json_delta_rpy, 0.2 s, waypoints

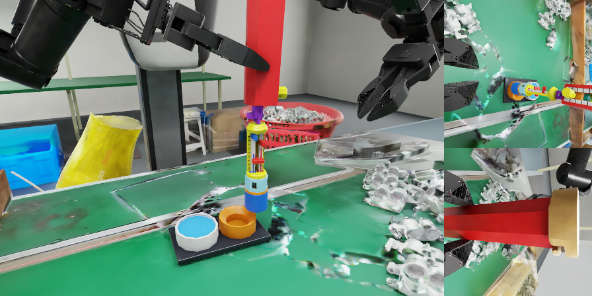R 428 41 338, 31 85 -42, 94 -34 1, 47. L 480 261 238, -1 -72 -70, -100 2 0, 16. Camera 835 -222 366, -85 39 -34, 42 91 -2

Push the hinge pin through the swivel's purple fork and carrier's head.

{"right": {"position": {"x": -0.5, "y": -0.8, "z": -0.6}, "grip": 0.34}, "left": {"position": {"x": -0.5, "y": -0.3, "z": -0.4}, "rotation": {"roll": -0.4, "pitch": -0.1, "yaw": -0.5}}}
